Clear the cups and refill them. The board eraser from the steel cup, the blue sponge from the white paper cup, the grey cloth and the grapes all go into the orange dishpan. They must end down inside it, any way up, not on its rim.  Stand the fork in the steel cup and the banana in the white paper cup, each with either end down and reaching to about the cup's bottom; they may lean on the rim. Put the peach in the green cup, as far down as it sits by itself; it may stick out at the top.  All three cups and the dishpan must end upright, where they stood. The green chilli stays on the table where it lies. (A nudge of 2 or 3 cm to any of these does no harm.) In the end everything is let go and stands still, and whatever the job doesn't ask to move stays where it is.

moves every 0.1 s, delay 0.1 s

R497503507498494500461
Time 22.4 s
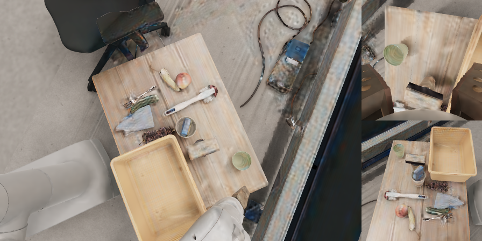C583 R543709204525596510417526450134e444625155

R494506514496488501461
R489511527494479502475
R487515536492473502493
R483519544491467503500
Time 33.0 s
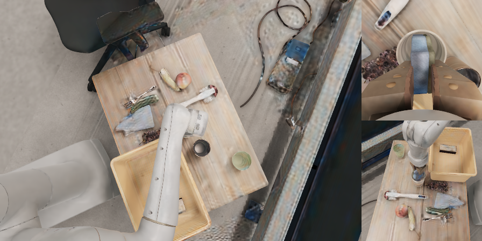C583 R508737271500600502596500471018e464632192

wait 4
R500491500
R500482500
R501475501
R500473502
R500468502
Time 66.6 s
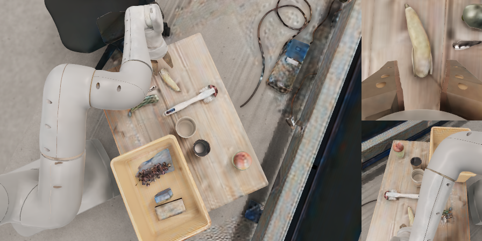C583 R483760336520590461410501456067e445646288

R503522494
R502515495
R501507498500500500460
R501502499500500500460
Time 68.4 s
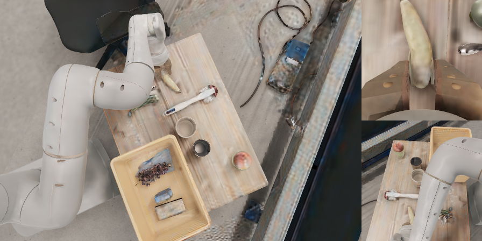C583 R484766333519590460410500456033e446648288

R506444492509502501490
R513433481517506503490
R516432473522508505490
R523435462525510506490
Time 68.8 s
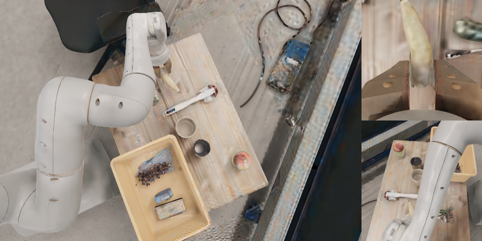C583 R484748328514596474409502460033e449632271

R524441458527511507490
R525448453528512509490
R527453451528513510490
R528459448527513511490
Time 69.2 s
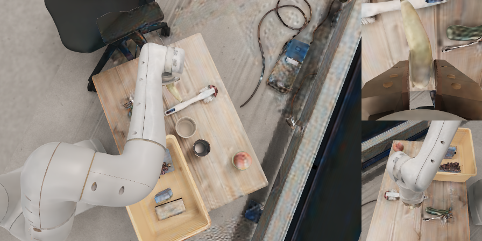C583 R490728314500599511404503473033e455615232

R528463447527513512490
R528467446526513513490
R528470445526512515490
R526478448525511516490e502532421
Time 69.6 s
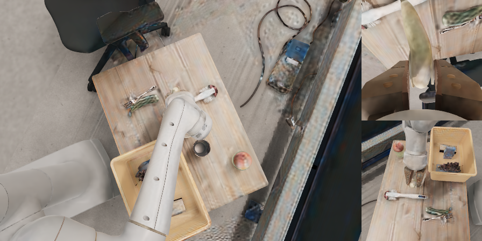C583 R497714297486586549401492485033e455615196

R525485449522511516490
R521495455519509514490
R519501462516507512490
R512512475511505509490
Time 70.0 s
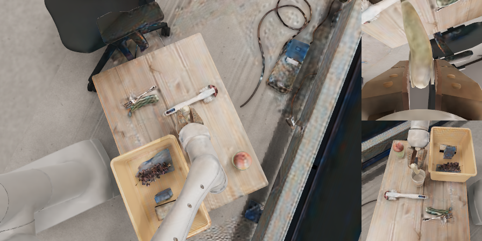C583 R504709281477563574403476491033e456627172

R509520483507503506490
R504513492503501503490
R502504496
R502498499
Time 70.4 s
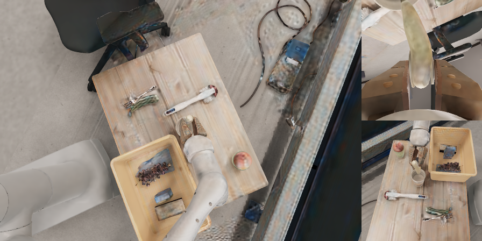C583 R507714276475555580405470491033e458637166

R502498499
R502498499
R501498499
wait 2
R501514499
R501530499
R500543499
R499547500
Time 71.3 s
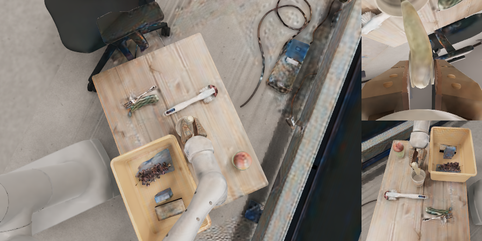C583 R507720275476555580405470492033e460640166

R498543500
R498538500
R499526501
R499518501
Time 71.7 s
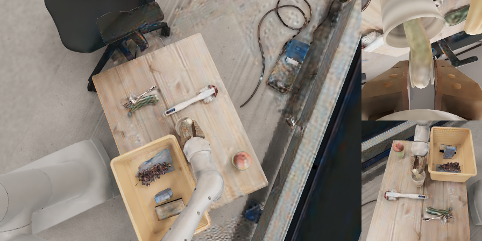C583 R507735275476555580405470492033e463648166

R500509502500500500530
R500505501500500500530
R500502501500500500524
R500502501500500500506
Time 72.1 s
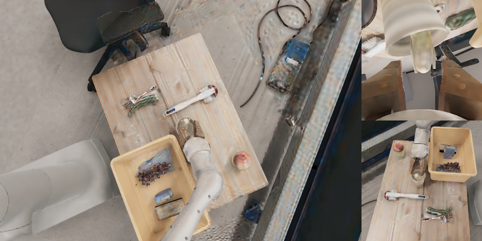C583 R507738275476554580405470492059e464650166

R500502501
R500502501
hold
hold
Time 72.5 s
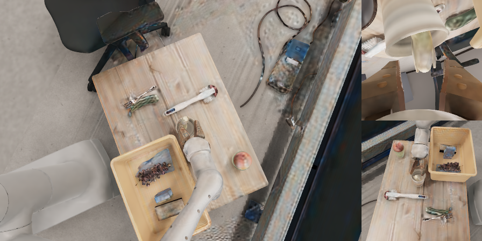C583 R507738275475554580405469492062e465650166

hold
hold
hold
hold
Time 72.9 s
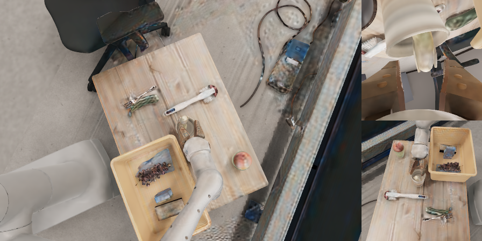C583 R507738275475554580405469492062e464650166

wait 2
R503492489
R507483477
R508463477
R506449483
R499437497498496493471
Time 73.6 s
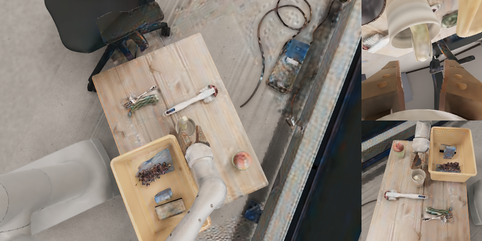C583 R508730269475555580405469491062e461645164

R492432507496491488471
R481446520493482482482
R474466527491475478500
R469488532490471478500
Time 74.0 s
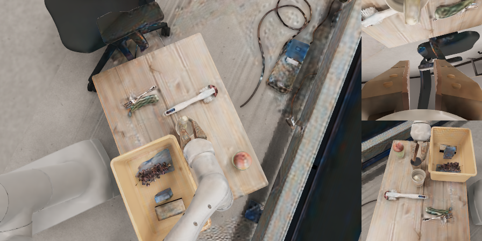C583 R505709271473566571404486476033e456630168

R469500533491469479500
R468512533491467483500
R468518533491466485500
R468523533492465488500
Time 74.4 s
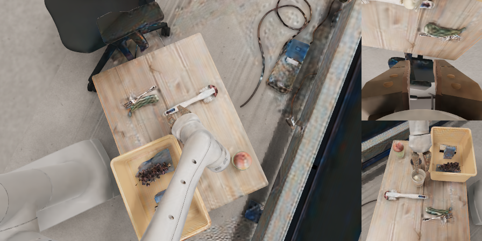C583 R494712283468582546423506436033e458624184

R468524532493465490500e516510550
R469526532494465494500e518517554
R467527533494464497500
R467529533494463499500
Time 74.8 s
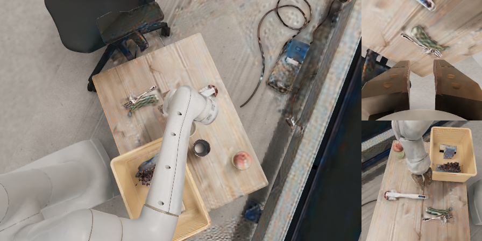C583 R484721294462591520466506406033e464627205

R467530532494463501500
R468531531495465504500
R469532531495466506500
R471534528495469507500e496525571
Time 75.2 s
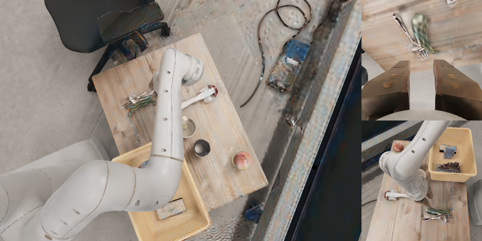C583 R473733306457590492518500402033e468637231

R472534526496472508500e491524569
R478533520496477508500
R481533517497482507500
R486532508498490504500e493516533
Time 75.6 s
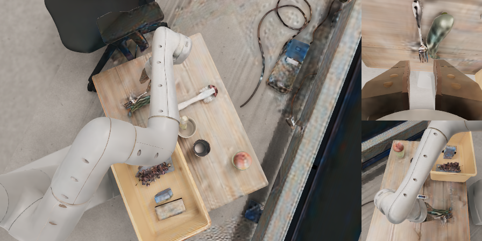C583 R464746316455585472553500415033e466647254

R491530501498496502500e493506522
R497516498
R498505499
hold
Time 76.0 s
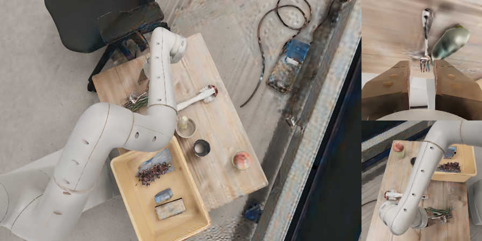C583 R461755317455583467558500419033e465651262

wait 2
R495513497
R492527494
R491532492
R493529493e499505507
